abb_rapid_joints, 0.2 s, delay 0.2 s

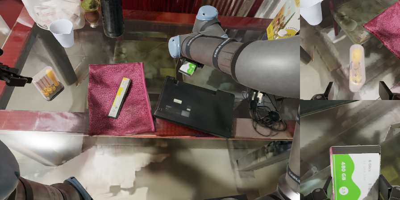R joints -79 -128 -88 -54 90 -132, 689 -301 7, 0 0 -100, 60 80 0, 70. L joints -49 -90 -122 -51 56 77, 537 393 183, 45 -36 -82, -63 -78 -1, 70. Camera 67 14 762, 50 -10 -86, -11 -99 6
T_ROB_R: MoveAbsJ [-78.8,-127.8,-88.4,-53.9,89.9,-131.9], vmax, fine, tool0;
T_ROB_R: g_MoveTo 69.7;
T_ROB_L: MoveAbsJ [-49.0,-90.5,-121.5,-50.8,55.7,77.4], vmax, fine, tool0;
T_ROB_L: g_MoveTo 69.9;

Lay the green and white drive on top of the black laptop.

T_ROB_R: MoveAbsJ [-78.7,-126.2,-87.7,-56.3,89.9,-131.8], vmax, fine, tool0;
T_ROB_R: g_MoveTo 29.8;
T_ROB_L: g_MoveTo 69.5;
